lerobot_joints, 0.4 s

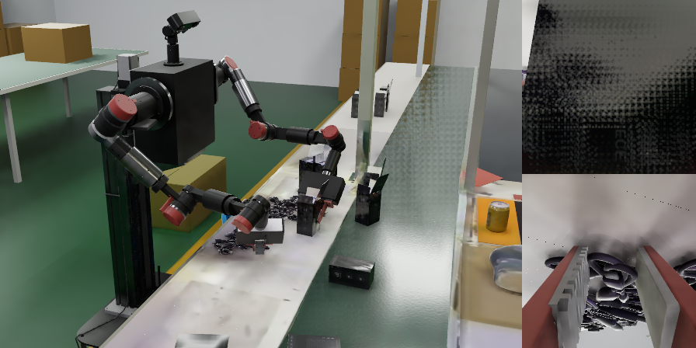R joints 134 -102 -51 -64 -4 124 51, 376 -203 16, -24 59 -77, -93 -38 0, 22. L joints -132 -114 92 -50 -32 87 -99, 485 4 49, -13 -75 -65, 99 -15 -1, 60. Camera 943 -1741 856, -32 88 -34, 94 34 0
{"right_j1.pos": 134.4, "right_j2.pos": -101.9, "right_j3.pos": -51.2, "right_j4.pos": -63.9, "right_j5.pos": -3.8, "right_j6.pos": 124.1, "right_j7.pos": 51.1, "right_grip.pos": 32, "left_j1.pos": -131.7, "left_j2.pos": -114.3, "left_j3.pos": 91.6, "left_j4.pos": -49.8, "left_j5.pos": -32.4, "left_j6.pos": 87.4, "left_j7.pos": -98.7, "left_grip.pos": 86}

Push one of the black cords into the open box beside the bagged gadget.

{"right_j1.pos": 134.4, "right_j2.pos": -101.9, "right_j3.pos": -51.2, "right_j4.pos": -63.9, "right_j5.pos": -3.8, "right_j6.pos": 124.1, "right_j7.pos": 51.1, "right_grip.pos": 23, "left_j1.pos": -131.7, "left_j2.pos": -114.3, "left_j3.pos": 91.5, "left_j4.pos": -49.5, "left_j5.pos": -32.3, "left_j6.pos": 87.2, "left_j7.pos": -98.6, "left_grip.pos": 79}
